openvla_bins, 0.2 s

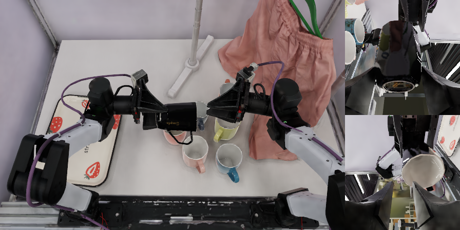R 108 -23 778, -97 -18 14, 3 51 86, 34. L -24 2 814, 100 0 -2, -2 -51 -86, 75. Camera 948, -3 -50 -87

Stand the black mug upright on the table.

115 130 128 128 129 129 104 128 128 128 128 128 128 105
